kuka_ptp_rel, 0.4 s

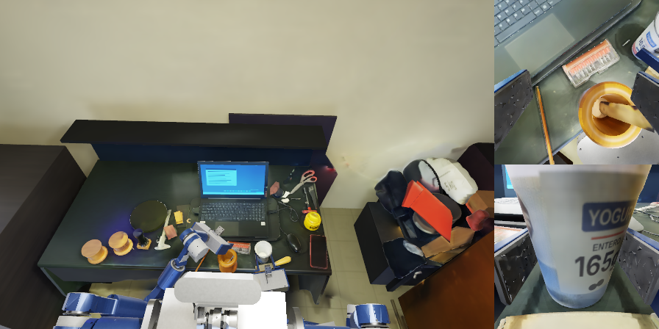R joints -82 78 11 -79 -84 64 110, 424 -123 38, 97 20 -10, 20 -98 1, 61. L joints -100 -111 141 -113 12 104 -8, 433 61 162, 40 -32 -86, -61 -79 1, 85. Camera -116 -52 1245, 68 2 -73, 3 -100 1

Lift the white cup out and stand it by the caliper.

R: PTP_REL {A1 0.00, A2 0.00, A3 0.00, A4 0.02, A5 0.01, A6 0.00, A7 0.13}
R: GRIP(56.0)
L: PTP_REL {A1 3.78, A2 -4.69, A3 9.39, A4 11.69, A5 4.55, A6 -14.46, A7 -3.25}
L: GRIP(86.0)
